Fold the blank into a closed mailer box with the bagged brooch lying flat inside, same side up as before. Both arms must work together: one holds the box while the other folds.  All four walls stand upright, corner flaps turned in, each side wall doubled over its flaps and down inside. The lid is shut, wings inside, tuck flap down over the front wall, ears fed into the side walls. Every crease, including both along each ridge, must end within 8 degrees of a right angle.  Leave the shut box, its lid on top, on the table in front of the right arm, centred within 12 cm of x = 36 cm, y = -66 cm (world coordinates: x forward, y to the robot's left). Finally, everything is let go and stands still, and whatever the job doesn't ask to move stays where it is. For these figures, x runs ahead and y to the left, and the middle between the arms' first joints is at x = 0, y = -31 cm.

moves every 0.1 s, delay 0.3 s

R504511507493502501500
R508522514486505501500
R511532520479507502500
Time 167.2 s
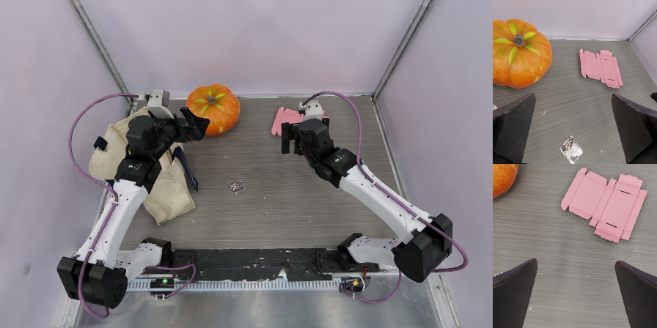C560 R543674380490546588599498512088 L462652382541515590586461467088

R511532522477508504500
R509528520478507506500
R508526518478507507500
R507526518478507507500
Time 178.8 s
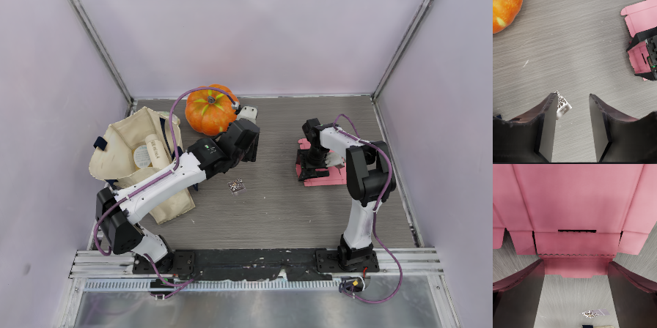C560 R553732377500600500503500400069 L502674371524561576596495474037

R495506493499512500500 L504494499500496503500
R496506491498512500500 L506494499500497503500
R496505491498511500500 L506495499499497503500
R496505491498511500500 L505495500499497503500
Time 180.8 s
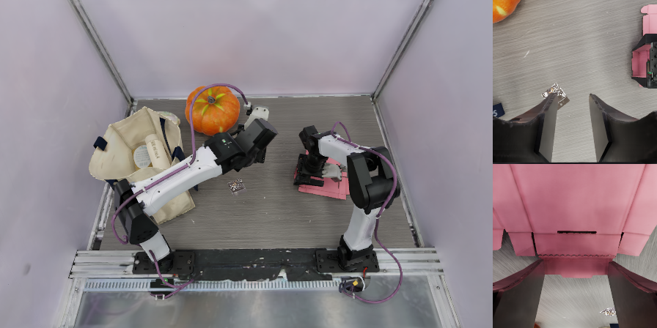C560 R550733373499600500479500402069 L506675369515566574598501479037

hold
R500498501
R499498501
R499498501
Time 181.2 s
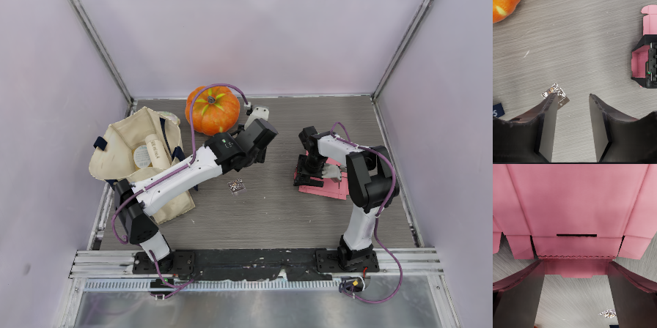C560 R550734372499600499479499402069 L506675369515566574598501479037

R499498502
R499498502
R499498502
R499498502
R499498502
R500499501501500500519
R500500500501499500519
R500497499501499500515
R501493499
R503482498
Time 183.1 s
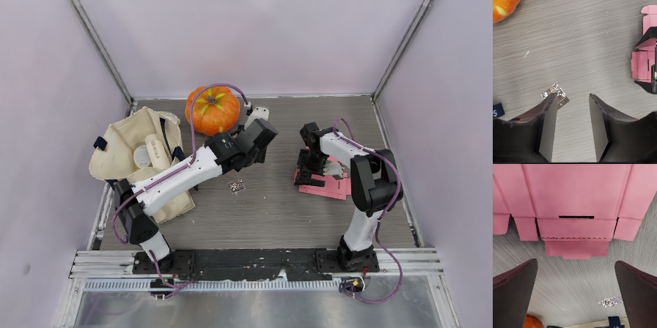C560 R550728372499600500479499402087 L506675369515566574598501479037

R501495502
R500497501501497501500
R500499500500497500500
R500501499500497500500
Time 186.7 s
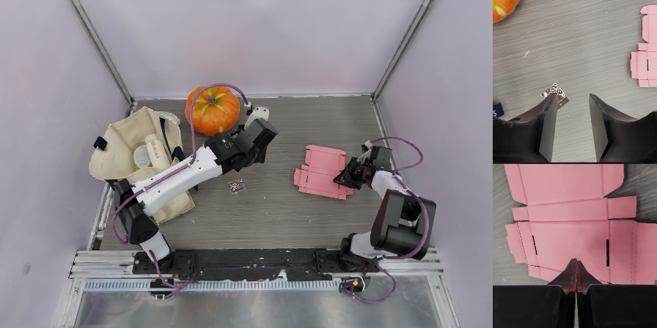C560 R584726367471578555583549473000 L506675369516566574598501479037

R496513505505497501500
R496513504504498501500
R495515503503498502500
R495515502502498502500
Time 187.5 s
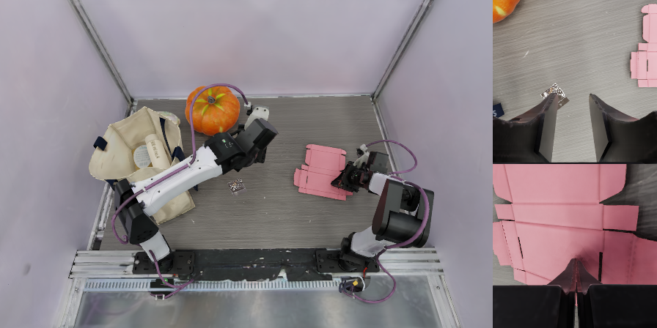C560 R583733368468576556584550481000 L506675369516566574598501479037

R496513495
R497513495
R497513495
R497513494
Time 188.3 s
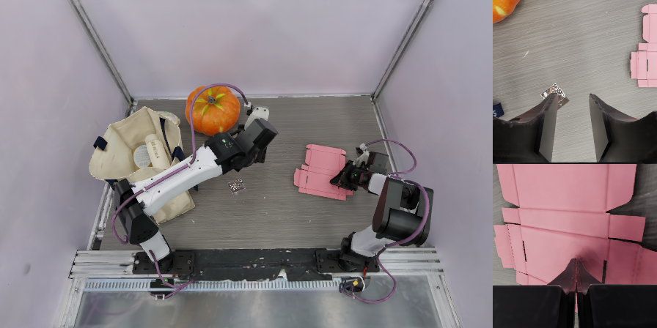C560 R583733369466573559584552484000 L506675369516566574598501479037

R482513490497501500500 L510526495496501496500
R475513487496501500500 L514538493494501493500
R470513485495502500500 L515547490492501493500
R471514482493503501500 L517546489492501491500
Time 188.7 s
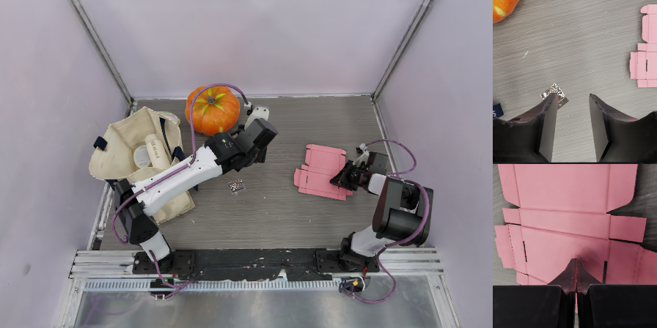C560 R582733370466572560584552485000 L507676369517565574598499478037

R472514482493504501500 L520543490493501489500
R473514482493505502500 L521544490493501489500
R473513482493505502500 L521545490493500489500
R473513481493505501500 L521545491493500489500
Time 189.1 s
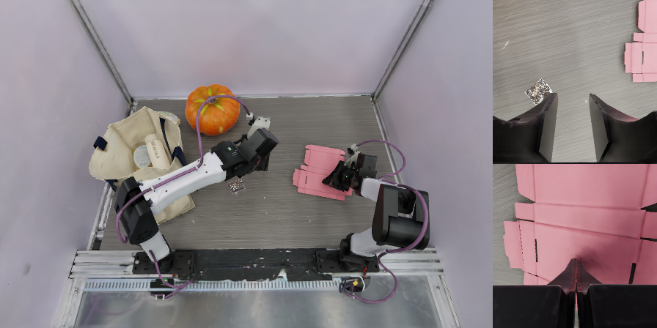C560 R574732369466572561585551487000 L510687367521569569597493477037

R473513481492505501500 L520546491492500489500
R475513482493505501500 L519543491493500490500
R480513483493505501500 L517538492493500490500
R485513485493506501500 L514532492495500491500
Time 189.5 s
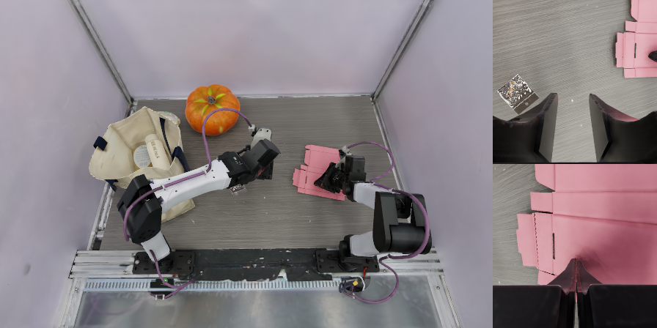C560 R566732367466572561585551487000 L515700364527572564596483478037

R491513486493505500500 L510522494496500494500
R492513486494504500500 L507519494497501495500
R493513486494503500500 L506517495497501496500
R492513485494503500500 L504519494496500497500
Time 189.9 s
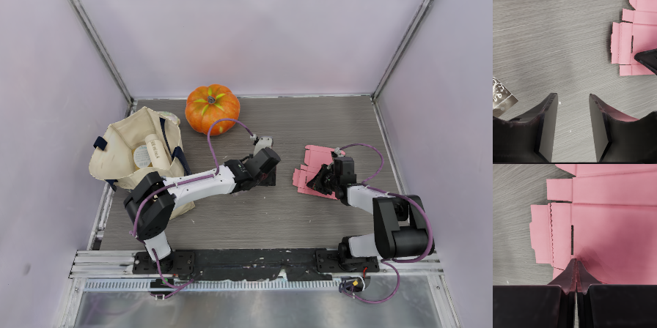C560 R559732366467572561584552484000 L520711362533573560594474479037

R493513485494502500500 L502521494496500498500
R494513485494502500500 L501521493496500498500
R495513485494502500500 L500520493496500499500
R494513485494502500500 L501519493496500499500
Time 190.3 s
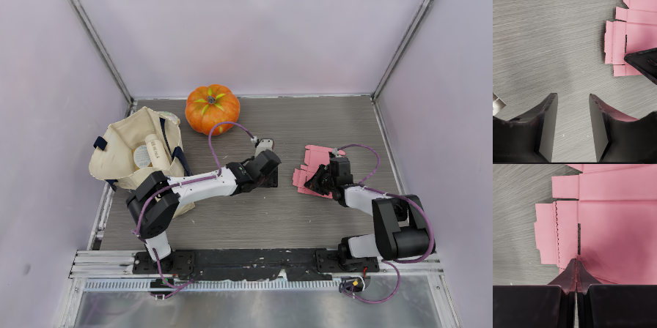C560 R557732366468572561584552483000 L522712362537572559593470479037

R494513485494501500500 L501518494497500499500
R496513486494501500500 L499516494
R498513486494501500500 L497513494
R499513486494501500500 L496511495
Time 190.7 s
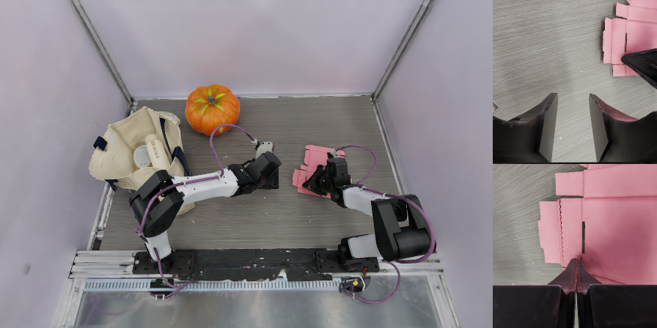C560 R555733365468572562584552482000 L523715362538572558592468480037

R499513487494501500500 L496511495
R500513487494501500500 L495511495
R500512487495501499500 L495510495
R500512487495500499500 L497506497
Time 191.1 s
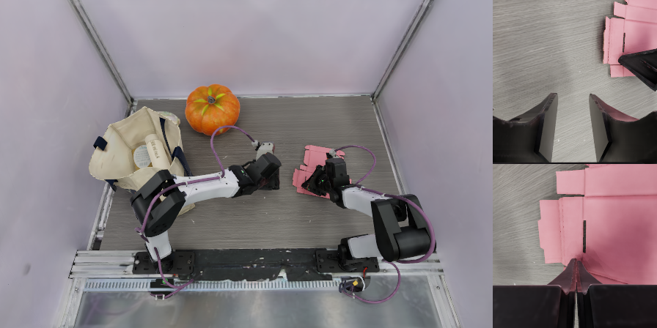C560 R555733365468572562584552482000 L524716361539572558592466480037

R500512487495500499500 L499502498
R500512487494500499500 L500501499
R500512487494500499500
R500512487494500499500
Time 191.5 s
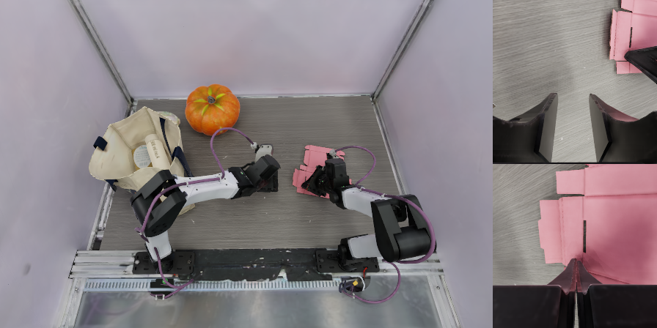C560 R555733365469572562583552482000 L523719360538573556592467480037

R500512487494500499500
R500512487494500499500
R504498493494500499540
R508485499494500499540
R518476499494500499540
R531476496493501497540
R532478500494507499540
R526481502493511502534
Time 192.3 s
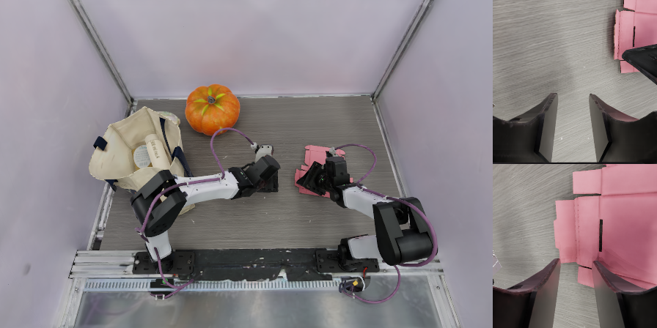C560 R554730365467572560583553482039 L523719360538573556592467480037

R521489502490516503511
R521494501488519504505
R524494504488523504500
R526494506488525504500
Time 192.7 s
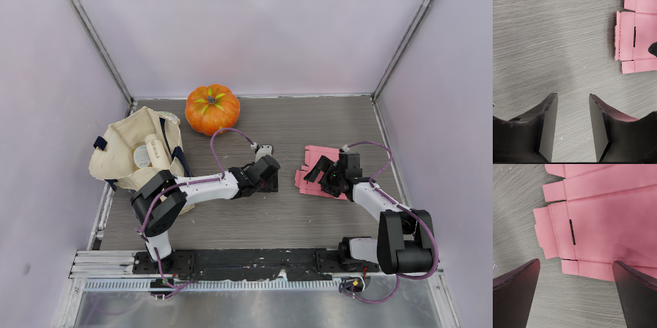C560 R565726363474579555581549468086 L523719360538573556592467480037

R527495506487526504500
R527494507487526503500
R527495506487527503500
R527495506487527503500
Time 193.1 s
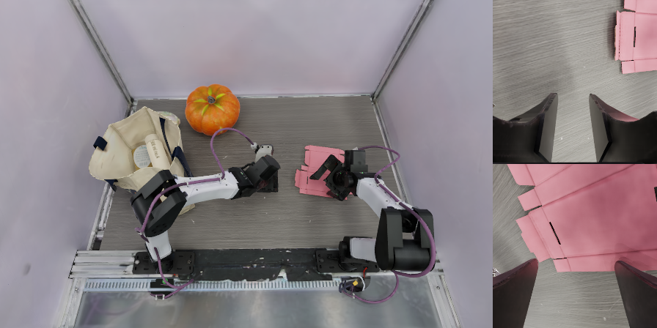C560 R571726362482586548570546446087 L523719360538573556592467480037

R528496504487527503500
R528496504487527502500
R528496504487527502500
R528496503487527502500
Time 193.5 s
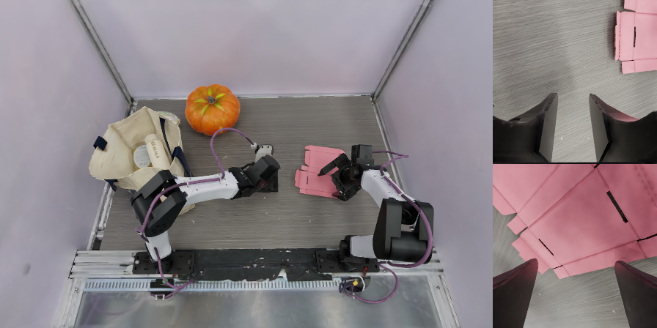C560 R577726362488591540556539427087 L523719360538573556592467480037

R529496503487527502500
R529496502486527502500
R528496501486527502500
R528497500486527502500
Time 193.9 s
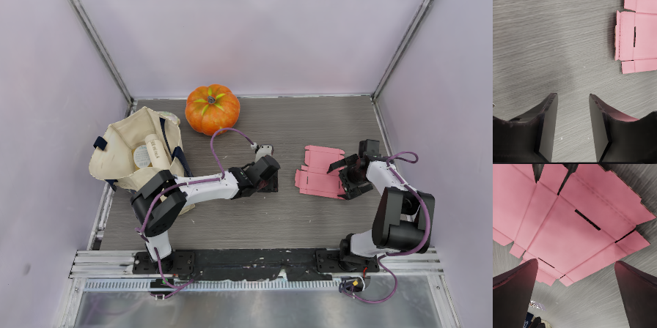C560 R584726362494595529536530412087 L523719360538573556592467480037

R526497499486525501500
R524497499487523501500
R521497499489520501500
R515497499493514500500
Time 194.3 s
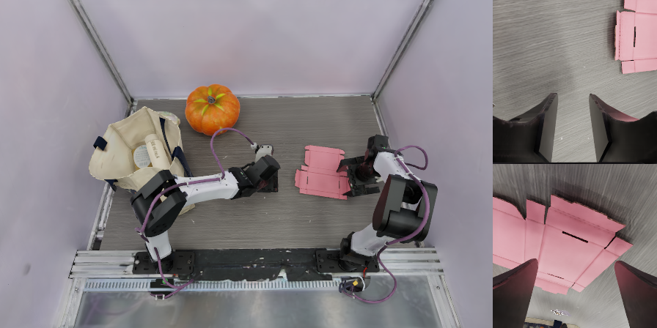C560 R591726363497598517513518402087 L523719360538573556592467480037

R514497498494512500500
R513497500494511499500
R515497502493512499500
R516497502493513499500
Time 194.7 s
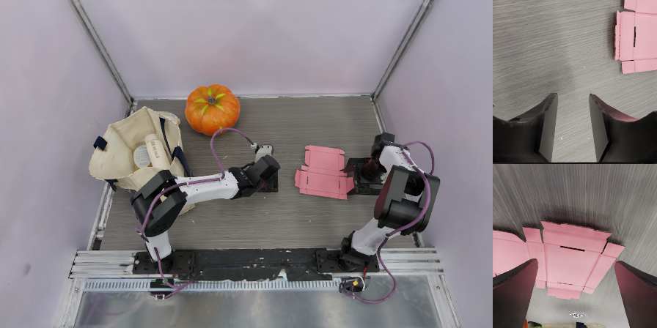C560 R596726362497600508497508400087 L523719360538573556592467480037

R516497500493513499500
R513497499495510499500
R510497500497507499500
R507497500498505499500
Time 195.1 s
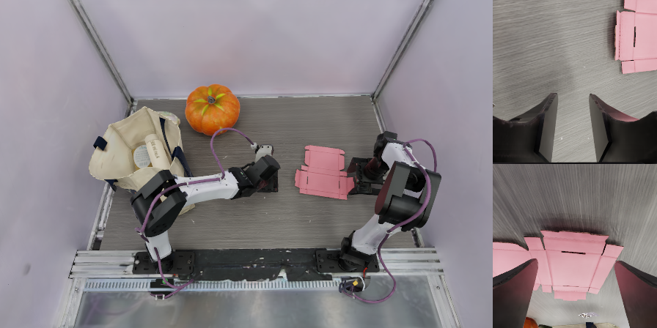C560 R598726363497600503489503401087 L523719360538573556592467480037

R506497501498504499500
R506497501498504498500
R507497502499503498500
R506497502499503498500
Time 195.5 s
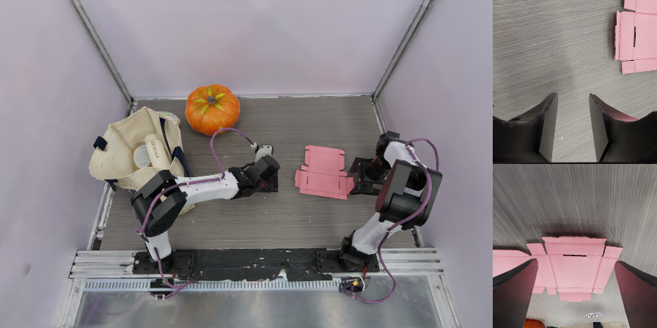C560 R599726362496600501484501401087 L523719360538573556592467480037

R505498501
R502500500
hold
hold
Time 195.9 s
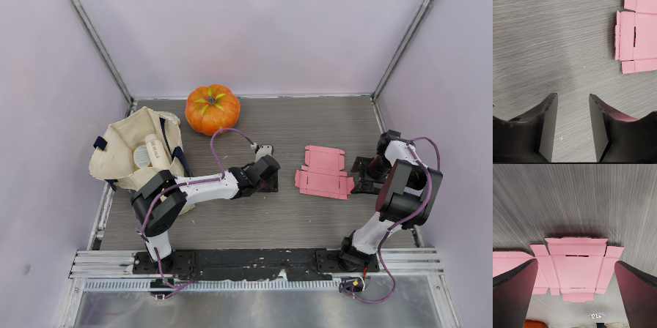C560 R601726363498600501482500402087 L523719360538573556592467480037

hold
hold
R502507500500498501500
R505513501500497501500
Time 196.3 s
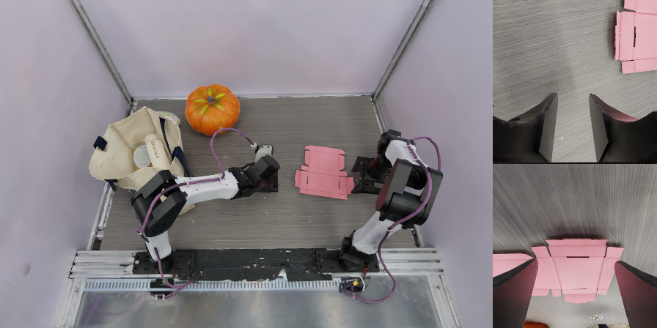C560 R601726363498600500481500402087 L523719360538573556592467480037

R506517501500496500500
R506517501501495500500
R504512502502495500500
R502512501502496500500
R500513499501497500500
R499514498
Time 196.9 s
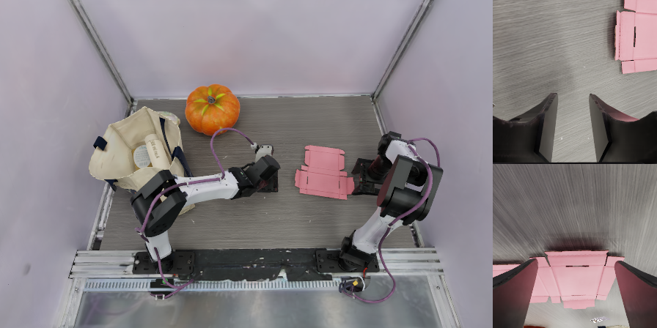C560 R603729363498600498482498402087 L523719360538573556592467480037

R498514497
R498515497
R498514497
R498512497
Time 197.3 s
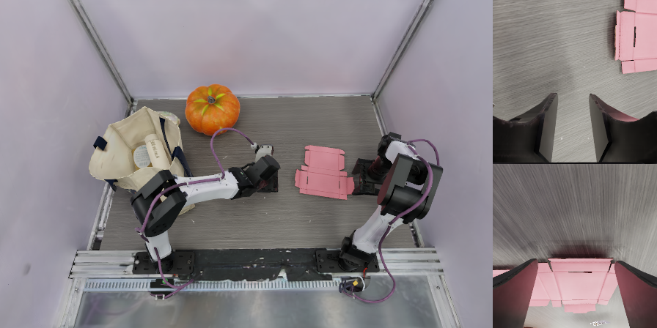C560 R604731364498600499483499402087 L523719360538573556592467480037

R498509498
R498506498
R498506497
R498506496
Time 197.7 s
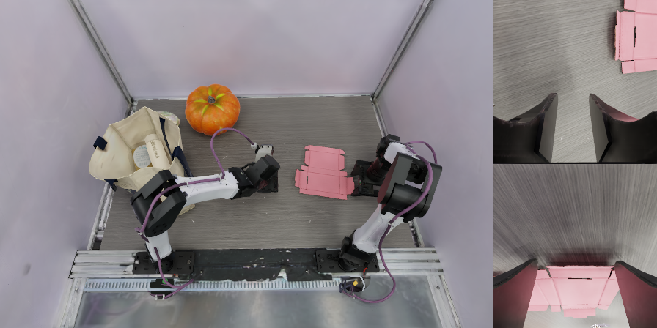C560 R604733363498600499483498402087 L523719360538573556592467480037

R498506496
R498505497
R499503499
hold
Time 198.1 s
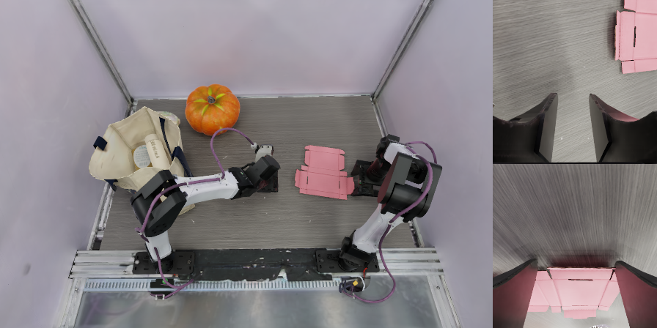C560 R604734363498600499483499401087 L523719360538573556592467480037

hold
hold
hold
R498498499500500500480
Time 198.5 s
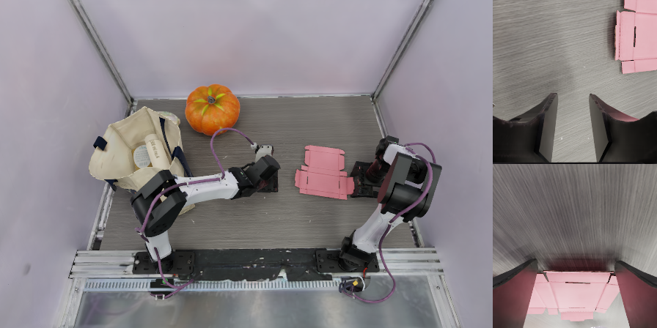C560 R603735363498600499485499401087 L523719360538573556592467480037

R498497498499500499480
R498497498499500499485
R499497498
R499497498
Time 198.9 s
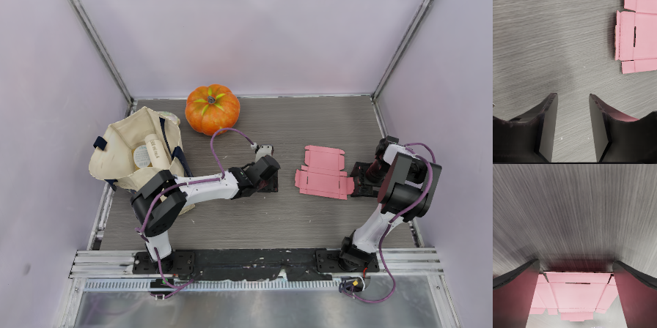C560 R603735363498600500485499401075 L523719360538573556592467480037

R499497498
R499497498
R500497499
R500497499
R500498499
R500497499
R500498499
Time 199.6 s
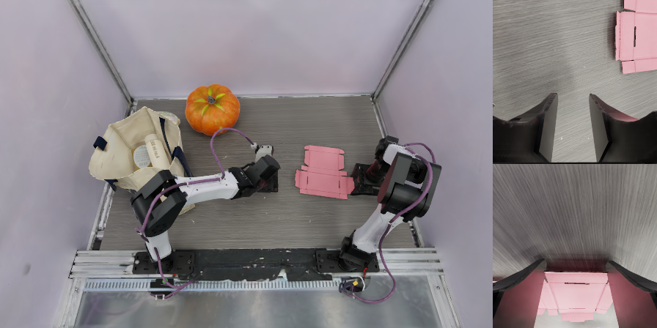C560 R603735363499600500485499401068 L523719360538573556592467480037

R500498500
R500498501
R500498502
R500498503
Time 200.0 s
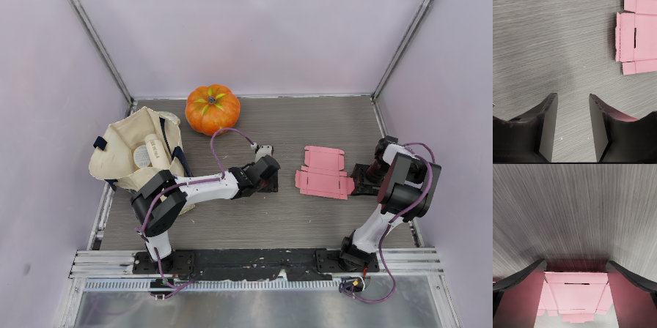C560 R603735362499600498485498401068 L523719360538573556592467480037

R500499503
R500500503
R500500502
R500500502
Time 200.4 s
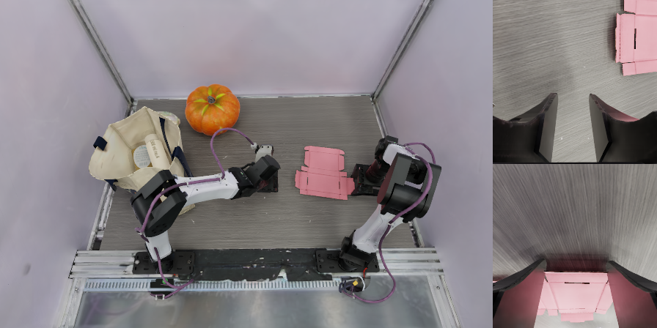C560 R603735362499600498485498401068 L523719360538573556592467480037

hold
R490500499501501501500 L500501500
R479500496501502501500 L499502499
R470500493 L499503498
R466500492500503501500 L499504497500501500500
R468501494501504501500 L499503497
R469502494501506501500 L500502498
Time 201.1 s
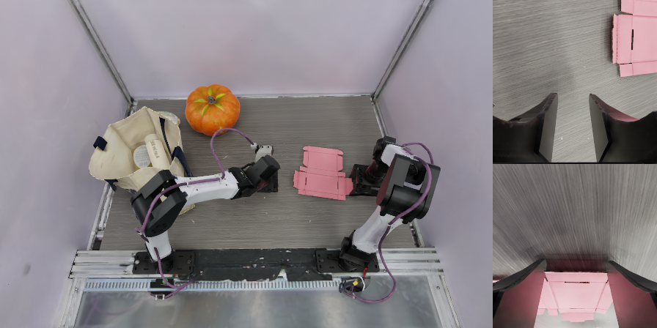C560 R599734361499600498485498401068 L523719360538574556592467480037

R468503493500506501500 L500500498
R468503493500506501500 L501499498
R470502494500506501500 L502498498
R474503494500505501500 L502498498
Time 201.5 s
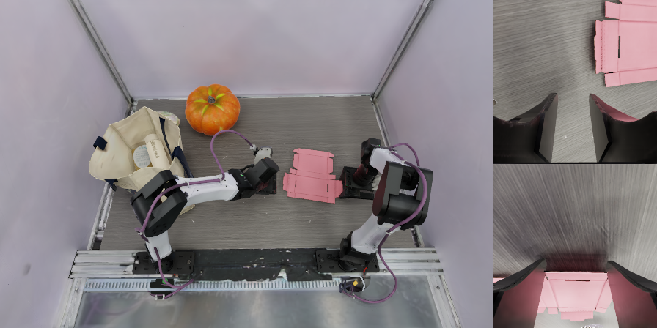C560 R590734359500600498484498401068 L522721359537574555593468480037

R479503495500505501500 L502497499501501498500
R486503497500504501500 L502496500
R489504497500504501500 L502495501
R490504498500503501500 L502495501
